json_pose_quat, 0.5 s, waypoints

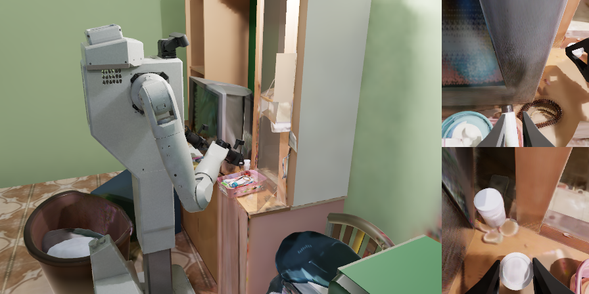R 511 140 85, 71 33 -63, 39 -92 -4, 30. L 368 256 151, 81 2 -58, 1 -100 -1, 15. Camera -298 -1634 888, 34 87 -34, 93 -36 0
{"right": {"position": [0.511, 0.140, 0.085], "rotation": [0.102, -0.885, -0.173, -0.420], "gripper": 0.030}, "left": {"position": [0.368, 0.256, 0.151], "rotation": [0.008, -0.890, -0.003, -0.456], "gripper": 0.015}}

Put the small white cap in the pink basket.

{"right": {"position": [0.480, 0.078, 0.098], "rotation": [0.093, -0.890, -0.182, -0.407], "gripper": 0.024}, "left": {"position": [0.369, 0.256, 0.151], "rotation": [0.008, -0.890, -0.003, -0.457], "gripper": 0.016}}
